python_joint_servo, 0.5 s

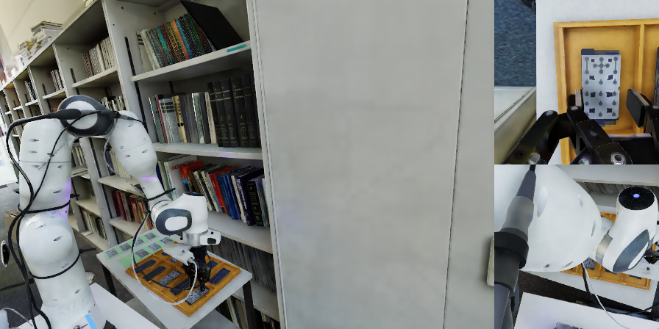R joints -18 14 -11 -154 2 159 -21, 307 -193 9, -18 2 -98, 16 99 -1, 50. Camera -245 -837 643, 81 53 -25, 52 -84 -12
arm.servo_j([-0.310, 0.249, -0.192, -2.680, 0.033, 2.767, -0.361])
arm.gripper.move(0.050)

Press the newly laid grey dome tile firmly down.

arm.servo_j([-0.296, 0.237, -0.211, -2.675, 0.003, 2.720, -0.337])
arm.gripper.move(0.023)
